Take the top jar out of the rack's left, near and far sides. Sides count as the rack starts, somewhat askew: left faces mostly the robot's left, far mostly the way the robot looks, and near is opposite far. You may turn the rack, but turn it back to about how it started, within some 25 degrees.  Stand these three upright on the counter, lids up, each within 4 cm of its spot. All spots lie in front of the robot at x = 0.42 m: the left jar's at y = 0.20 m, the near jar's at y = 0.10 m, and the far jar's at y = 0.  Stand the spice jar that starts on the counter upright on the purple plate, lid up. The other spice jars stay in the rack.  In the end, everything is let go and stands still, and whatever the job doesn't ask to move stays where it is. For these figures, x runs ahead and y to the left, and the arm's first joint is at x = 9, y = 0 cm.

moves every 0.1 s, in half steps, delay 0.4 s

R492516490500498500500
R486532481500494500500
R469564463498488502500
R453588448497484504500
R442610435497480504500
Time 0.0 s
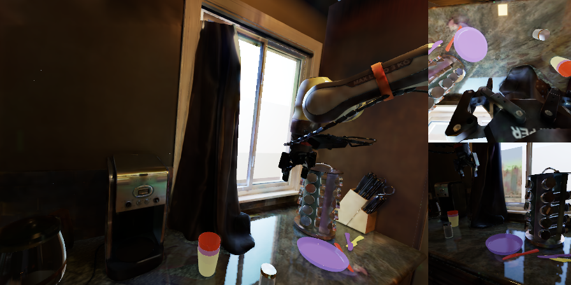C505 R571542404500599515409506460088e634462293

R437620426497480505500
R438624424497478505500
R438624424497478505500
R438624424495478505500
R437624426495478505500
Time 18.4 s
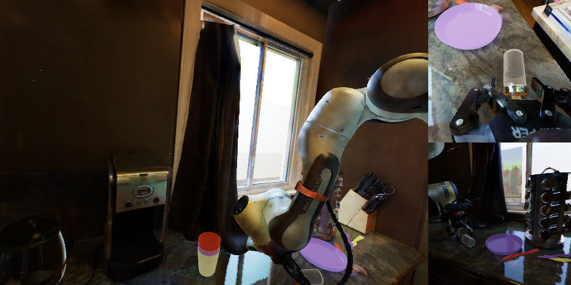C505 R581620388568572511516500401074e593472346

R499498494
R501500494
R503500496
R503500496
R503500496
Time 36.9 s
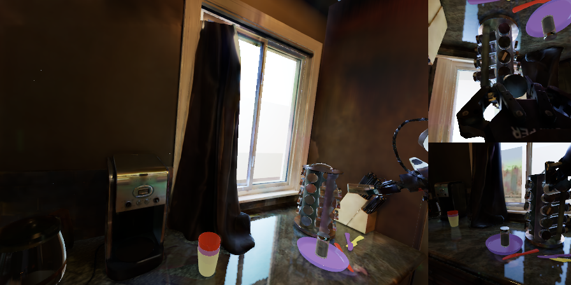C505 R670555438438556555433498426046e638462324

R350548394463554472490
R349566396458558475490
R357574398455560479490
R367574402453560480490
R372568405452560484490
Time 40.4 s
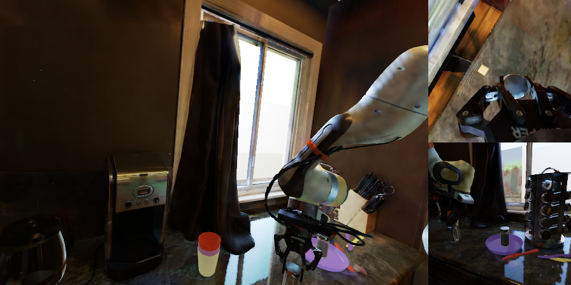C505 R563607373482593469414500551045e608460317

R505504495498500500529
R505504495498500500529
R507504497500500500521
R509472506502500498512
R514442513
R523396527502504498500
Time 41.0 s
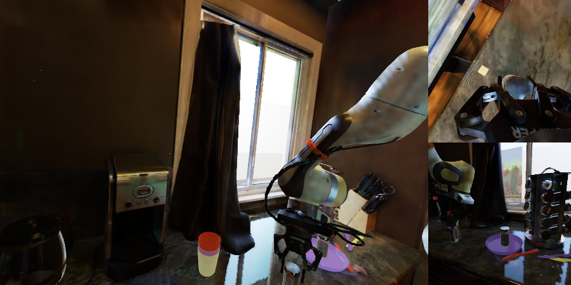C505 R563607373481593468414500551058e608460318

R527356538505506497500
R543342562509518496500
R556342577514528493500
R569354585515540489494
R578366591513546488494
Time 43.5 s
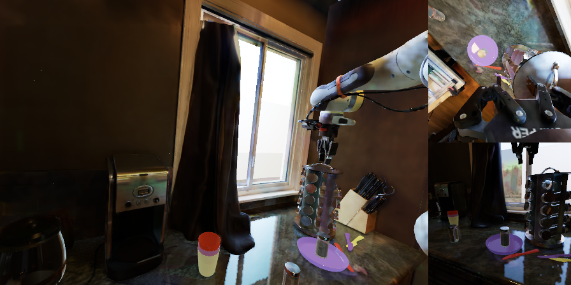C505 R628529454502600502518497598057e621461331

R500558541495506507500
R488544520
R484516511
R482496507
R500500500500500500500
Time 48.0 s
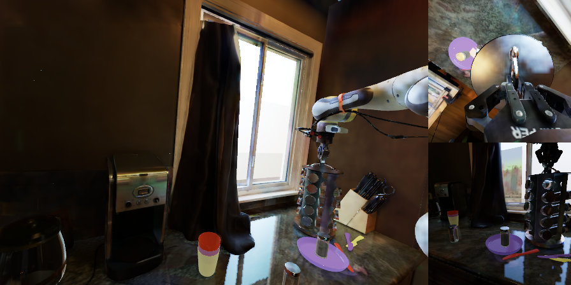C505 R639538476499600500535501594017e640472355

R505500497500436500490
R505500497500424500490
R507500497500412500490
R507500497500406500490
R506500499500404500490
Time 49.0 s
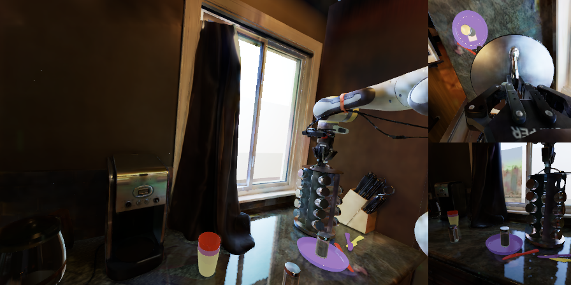C505 R639538475498600499470500595017e642472354

R505500503500432498490
R504500503500444498490
R503500505500458498490
R503500505500468498490
R503500505500480498490
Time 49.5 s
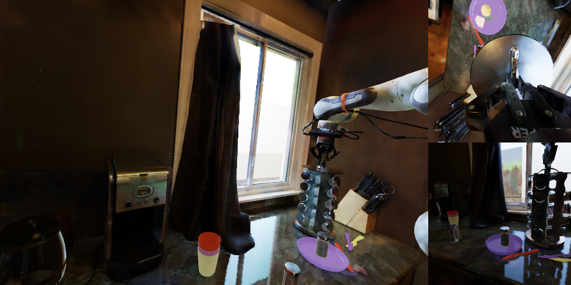C505 R639538474499600499425500566017e643473354

R503500505500486500490
R503500505500490500490
R503500505500492500490
R503500505500494500490
R503500505
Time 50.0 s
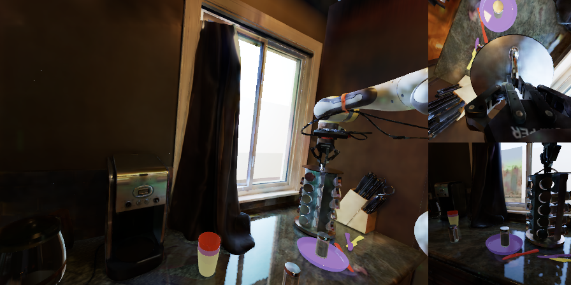C505 R639538474499600499413500550017e643473354

R503500505
R503500505
R503500505
R503500505
R503500505
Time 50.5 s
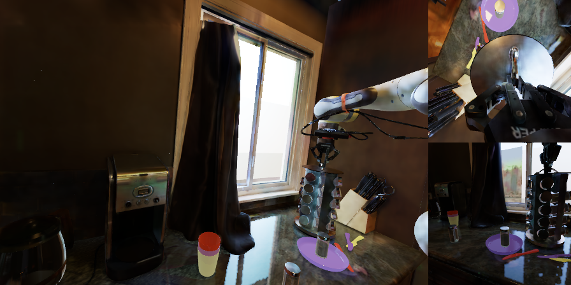C505 R639538474499600499412500547017e643473354

R503500505
R503500505
R503500505
R503500505
R503500505
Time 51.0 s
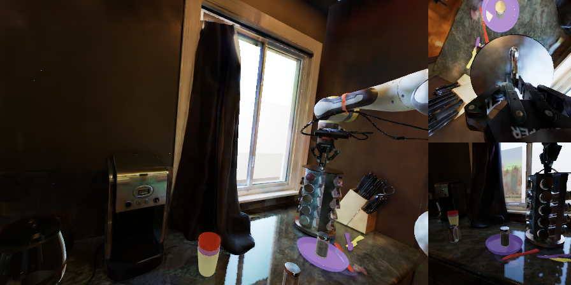C505 R639538474499600499412500547017e643473355

R503500505
R503500505
R501500504
R501500504
R501500504500500498538
R501500504500500498538
R501500504500500498538
R496502501500500500528
R487474493502500498520
R482444486502500498511
R463430470514506491505
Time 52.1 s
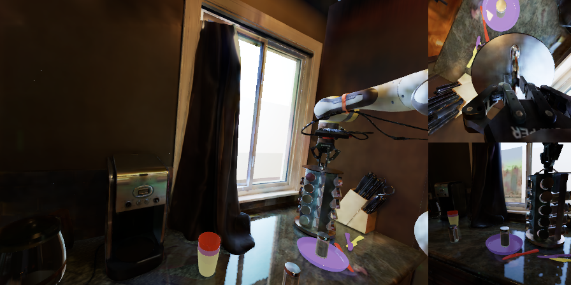C505 R640538475499600499412500547030e644473355

R445426450526512483500
R426448432535518477508
R424478413541524467505
R434512401540528461508
R450534396541532457500
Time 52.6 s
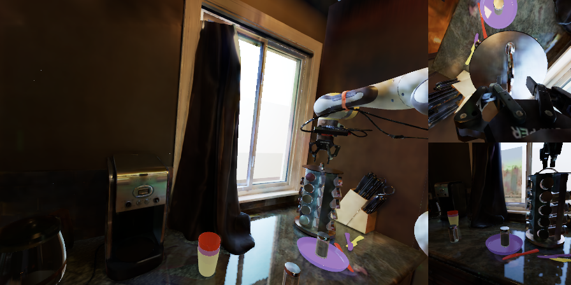C505 R637532477500600504412498547057e641472353

R470552398544534456508
R484560407546534456500
R497570416546530456505e335528367
R505578425546528454500e339546388
R519590438546526452500
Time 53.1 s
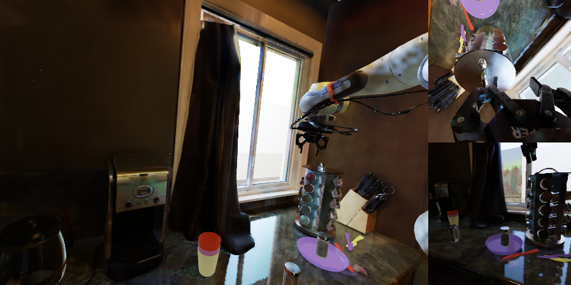C505 R617524471515594530415496553068e619461331

R527600448546524452500
R541594457541522457500
R554584464535520460500
R562552474525516468500
R561524482517514477500
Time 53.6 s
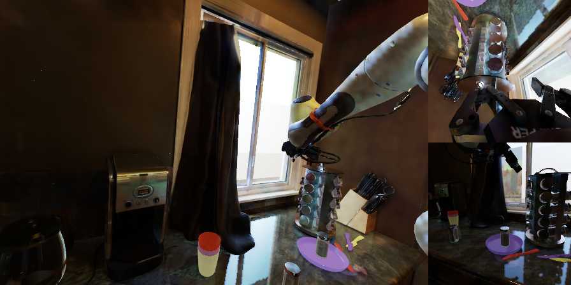C505 R606536462538576552422497562074e594465313

R557506489511512484500
R550500494506510489500
R544504495504508493500
R542508494503508495500
R536510495503506495500
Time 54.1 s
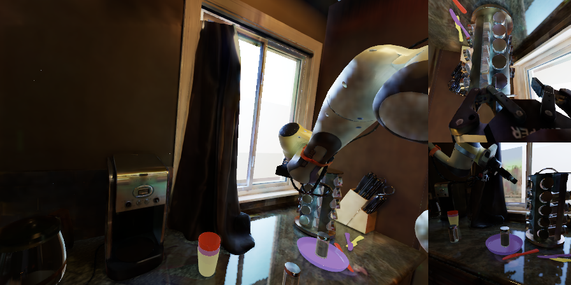C505 R606548458552560560425499566074e574476308

R522508494
R509504496
hold
R496498499
R496498501
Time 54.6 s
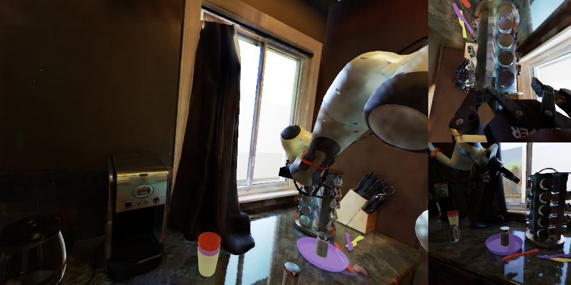C505 R611548458556558560427500568074e571478308

hold
hold
hold
hold
hold
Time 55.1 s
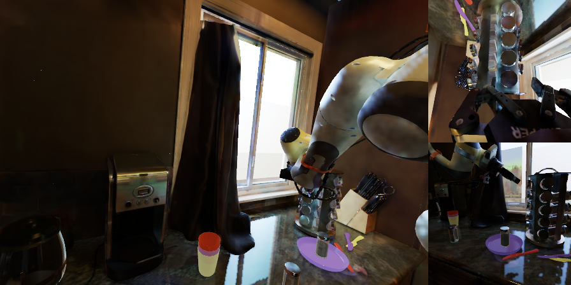C505 R612548457557556560428501569074e569480307

hold
hold
hold
hold
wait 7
R520508512503496496500
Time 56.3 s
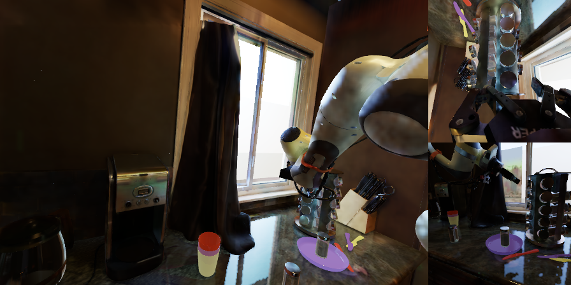C505 R612549457557556560427500569074e570479308

R538516526505494493500
R555524540508494491500
R568532546509494487500
R564530546507496487500
R555526542505498487500
R533516527502500488500
R514508519502500490500
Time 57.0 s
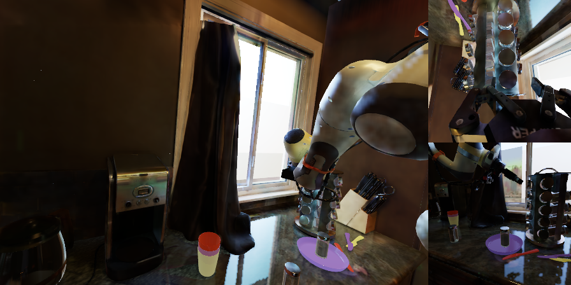C505 R615550461555555563426497567074e569480311

R504502513502498492500
R500502508502498492500
R503502507502498492460
R503504507502500492460
R503504507501500494460
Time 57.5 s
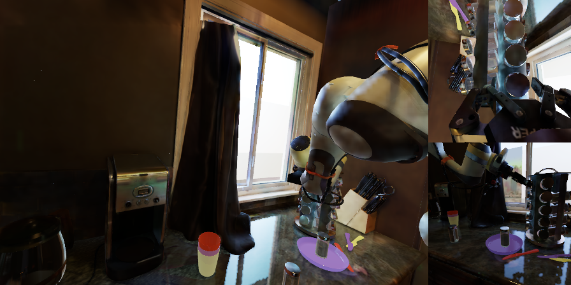C505 R623553466555553564425498566074e567482320

R503504505503502496460
R503500505502500498460
R504498501502502498460
R498498491505500495460
R491498484510502492460
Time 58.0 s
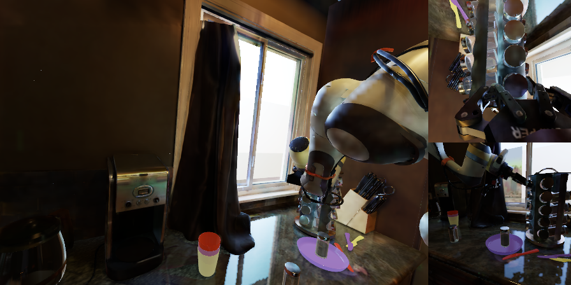C505 R623553467556552564425500566049e566483321

R483498474515500489490
R475498464517500485490
R460498447515500487490
R448498432512500490490
R440498423507500495490
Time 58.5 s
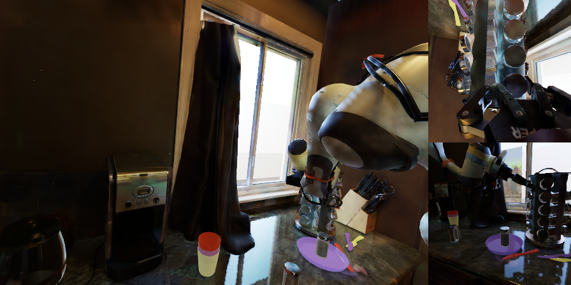C505 R622553467558549566425500566046e563487320

R437496416
R442494415
R447492418
R470490437
R489490455501504504490
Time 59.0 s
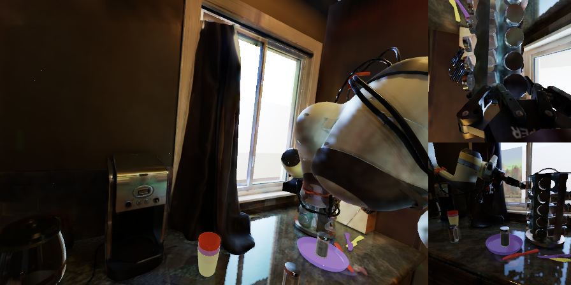C505 R615554461560539569424502565046e555496311

R504490470499504504490
R511492478499506504490
R510492482499506504490
R506492481499504504490
R504494482
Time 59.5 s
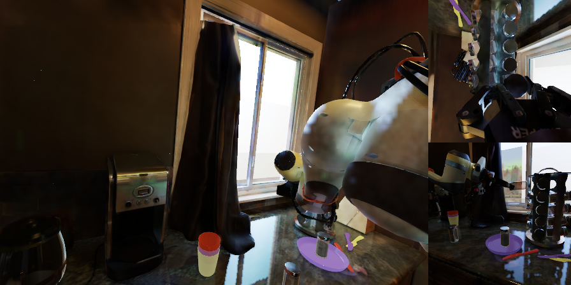C505 R606554452560539570423501564046e556497298

R499498485
R498500489
R499502496
hold
R501502504
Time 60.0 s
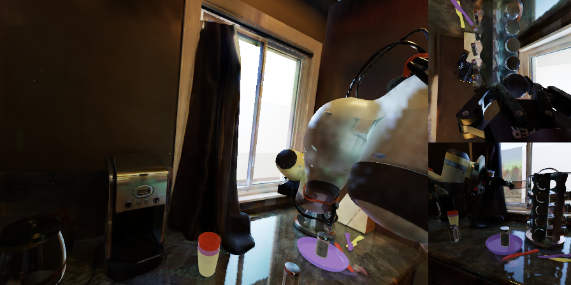C505 R608553450561539569425499566046e557497296

R501502504
R501502504
R501502504
R501502504
R501502504
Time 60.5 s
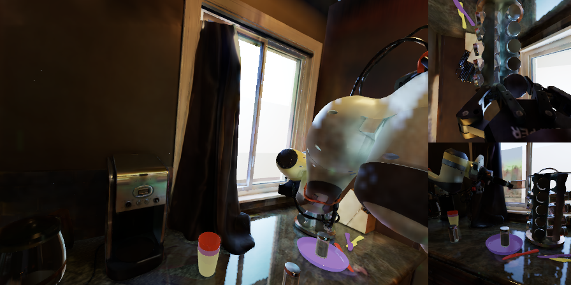C505 R607553448561539569425500566046e557497295

R501502504
R499502504
R497502504
R497502504
R495500503
R495500503
R495500503
R495500503
R497500504
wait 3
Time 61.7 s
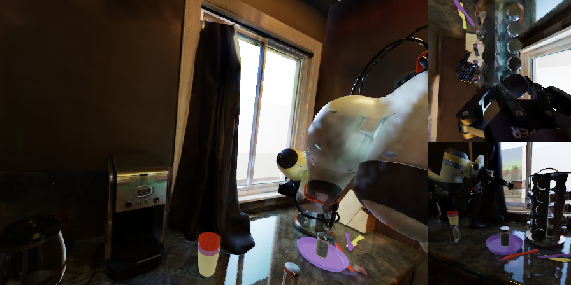C505 R608553449561540569425500566046e557497295

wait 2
R496504489493498505490
R492508478488498510490
R483514454475496524490
R476518428463496533490
R470530398448494545490
R465550379436492552490
R461566372428490555490
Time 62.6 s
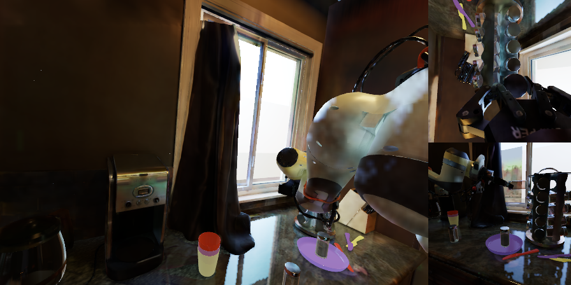C505 R607553449559542569424501565045e560493295

R457576369424488554490
R455574371424488552490
R452564372427488551490
R452552374429488547490
R450540376431488547490
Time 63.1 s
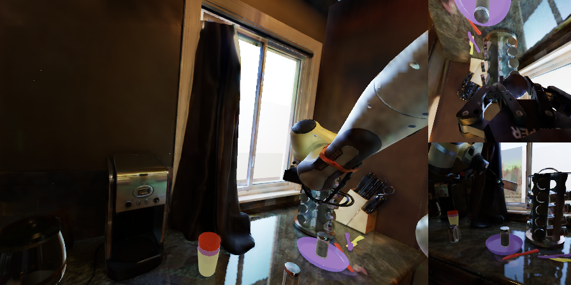C505 R603552434543572555422498563045e585474287

R447538377432488545490
R447540377432488545490
R447554377430488543490
R450568376430488543490
R453600387435490538490
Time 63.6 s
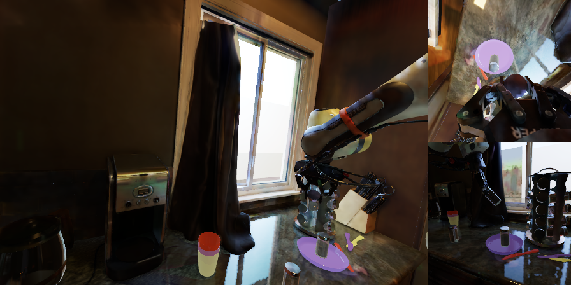C505 R596562413513597520419499558045e608464287

R456624395440490535490
R466650418454494523490
R473666431466496516490
R479656451480498508490
R482640458485500505490
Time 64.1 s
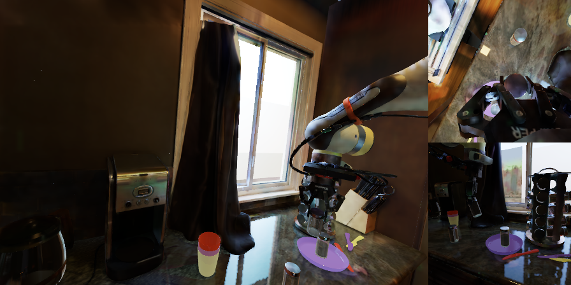C505 R589573394487598482415499553045e615461297

R483606464489500502490
R484580470492500500490
R487548473
R489524475
R491510476
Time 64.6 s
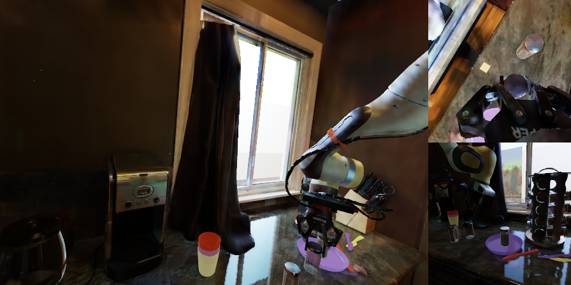C505 R587599387479592467414499552045e617459319

R490502478
R490500478
R491500476
R493500476
R496500479
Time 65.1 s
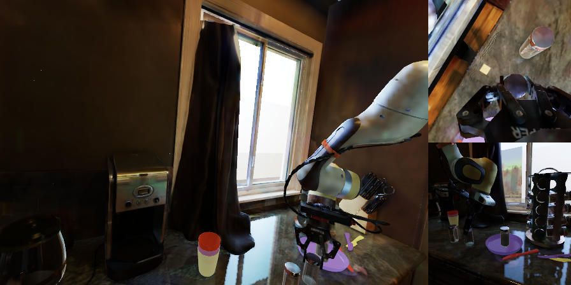C505 R586607387479591466414499552045e618460328

R499500484
R502500488
R504500491
R504500493
R503498495
R503498496
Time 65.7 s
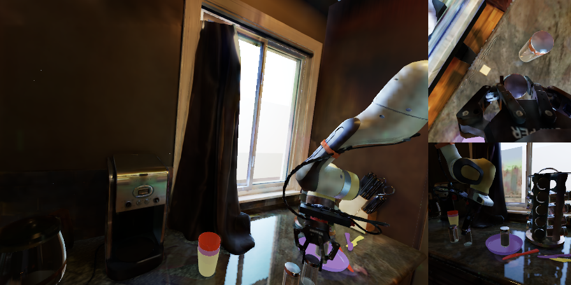C505 R585607385479591465414499551045e618460328

hold
hold
hold
hold
hold
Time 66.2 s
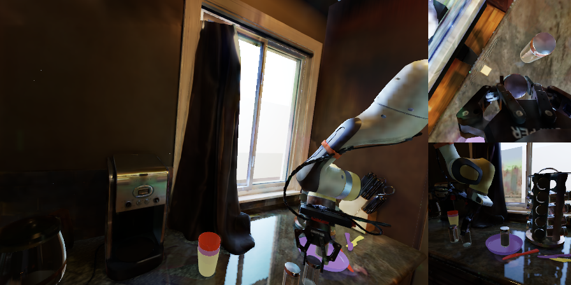C505 R585607384479591465414500552045e618460327

hold
R499498504502500500529
R501498504502500500529
R499498504502500500529
R500500502500500500521
R503472507500500500512
R506442511
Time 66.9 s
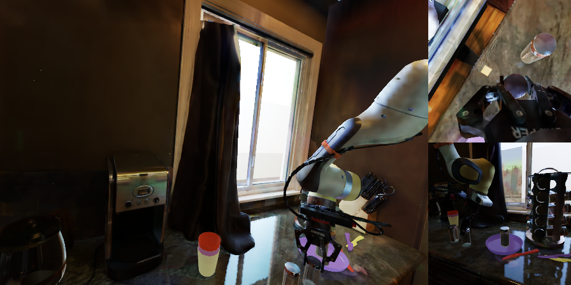C505 R585607383479591464414500552049e618460327

R517394528502500498500
R527358546
R547342571511500494500
R562342586515502489500
R572352596517502485493
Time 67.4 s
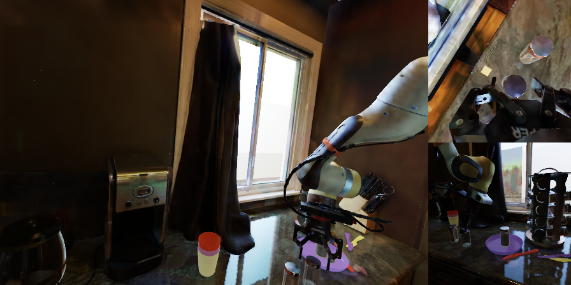C505 R585603384479591464414500551074e618460323

R576362601517504485493
R576370607515504485491
R576372609515504485500e514498523
R575374613513504484494e517496536
R575374615513504484500
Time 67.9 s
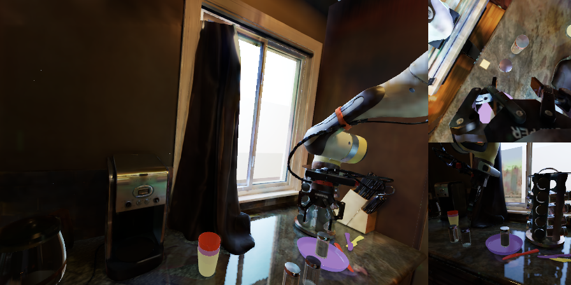C505 R591575396481594472415498552070e617459308

R574378619513502484495
R574386627511502486500
R580402639509502485500
R588414650507504487500
R596438664504504489500
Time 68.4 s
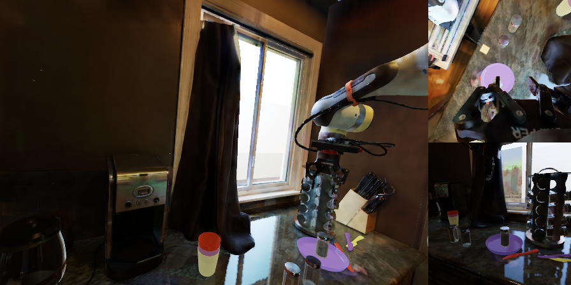C505 R604549414488598485416498555060e618459306

R602454673504504491500
R604476682502502492500
R607490687500502492500
R604512684499500494500
R603528680499500494500
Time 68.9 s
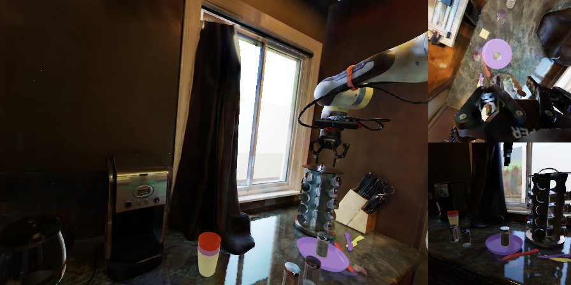C505 R617528435495600496417498556058e621459317

R583562647
R567588615
R543592578
R532584555
R524556542501494496500
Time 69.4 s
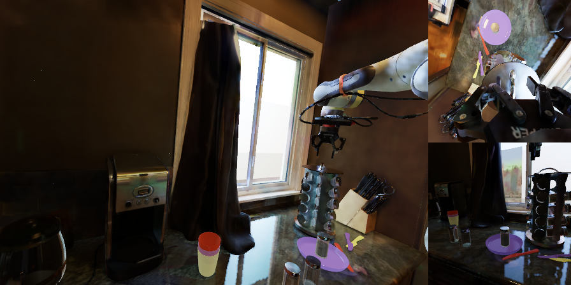C505 R633525462498600500419499559058e627464341

R522534533503494496500
R521522529503494496500
R519520526503496496500
R520522524503496496500
R520524524503496496500
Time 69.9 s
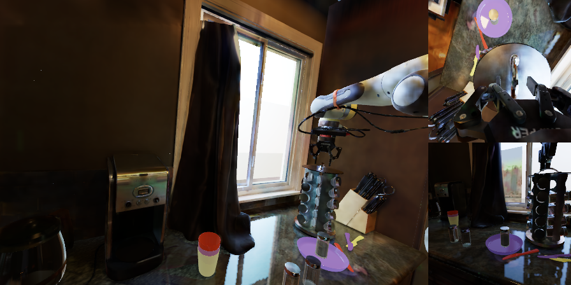C505 R637536471498600497420500559058e631469352

R518524522
R513520517
R508512512
R503502507
R500494502
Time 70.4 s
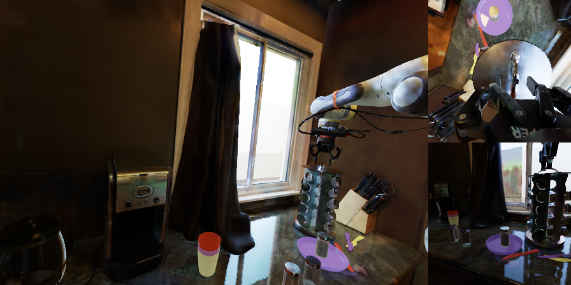C505 R638537472499600499419500559058e631470353

R498492500
R496494497
R497498495
R497500493
R497500493
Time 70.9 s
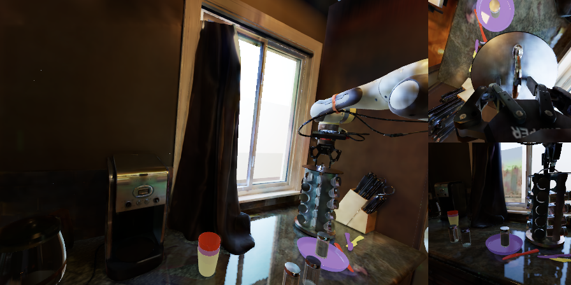C505 R640539475499600499418500558058e631471355

R499500494
R499500494
R499500494
R499500494
R499500494
R501500494
R501500496
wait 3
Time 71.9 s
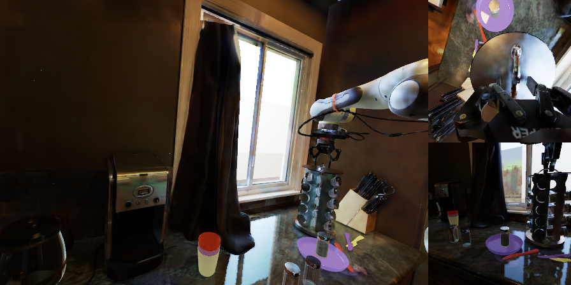C505 R640539475499600499418500558058e631471355

R498500498500500500460
R496500499500500500460
R496500499500500500460
R498500500500500500460
R500500500500500500465
R500500500500500500475
R500500500500508500484
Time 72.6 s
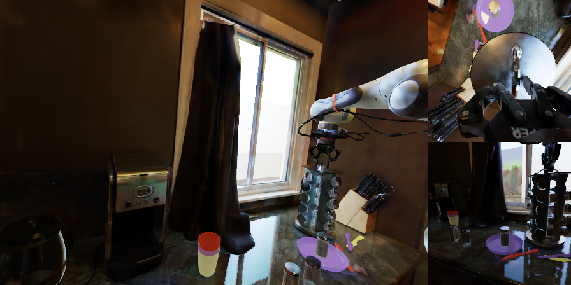C505 R639539475499600499418500558040e631471355

R500500498500514500484
R500500498500530500484
R500500498500544500490
R500500498500562500490
R500500498500574500490
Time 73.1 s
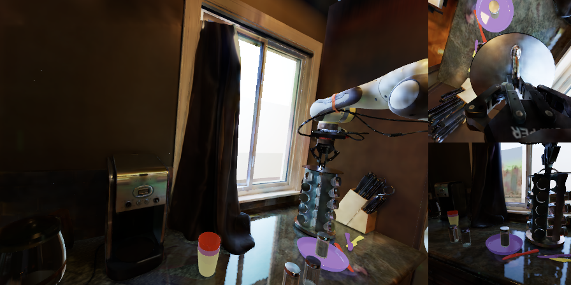C505 R639539475499600499419500559016e631471355

R500500498500582498490
R500500498500588498490
R500500498500590500490
R500500498500590500490
R500500498500584500490
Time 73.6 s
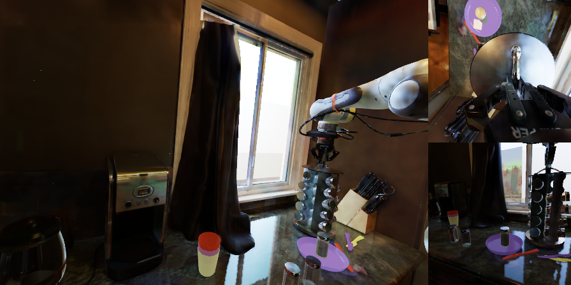C505 R639539475499600499442500581016e631471355

R500500498500576500490
R500500498500564502490
R500500498500552502490
R500500498500540502490
R500500498500530502490
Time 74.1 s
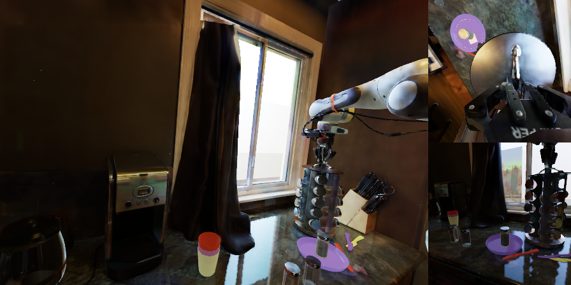C505 R639539475500600499493501600016e631471355

R500500498500518502490
R500500498500512502490
R500500498499506504490
hold
hold
